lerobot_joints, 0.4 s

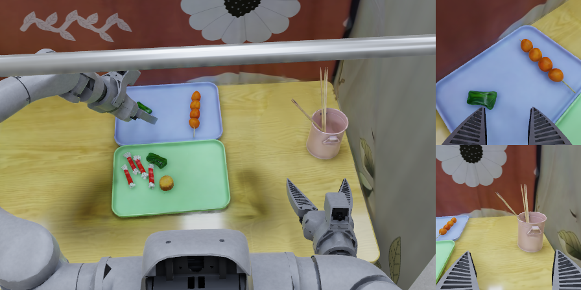R joints -143 5 8 -166 4 -25 6, 356 -265 158, 93 -2 -37, -3 -100 -1, 119. L joints -19 54 101 -91 -87 47 -3, 649 157 73, 40 -33 -86, -64 -77 0, 64. Camera -236 -16 1149, 58 -2 -81, -4 -100 0
{"right_j1.pos": -142.7, "right_j2.pos": 5.2, "right_j3.pos": 7.8, "right_j4.pos": -166.0, "right_j5.pos": 4.3, "right_j6.pos": -24.9, "right_j7.pos": 6.1, "right_grip.pos": 99, "left_j1.pos": -19.3, "left_j2.pos": 53.6, "left_j3.pos": 101.3, "left_j4.pos": -90.9, "left_j5.pos": -87.2, "left_j6.pos": 47.2, "left_j7.pos": -2.5, "left_grip.pos": 53}

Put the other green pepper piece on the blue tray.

{"right_j1.pos": -142.7, "right_j2.pos": 5.2, "right_j3.pos": 7.8, "right_j4.pos": -166.0, "right_j5.pos": 4.3, "right_j6.pos": -24.9, "right_j7.pos": 6.1, "right_grip.pos": 99, "left_j1.pos": -16.6, "left_j2.pos": 60.7, "left_j3.pos": 98.7, "left_j4.pos": -105.2, "left_j5.pos": -99.1, "left_j6.pos": 48.4, "left_j7.pos": 15.6, "left_grip.pos": 53}
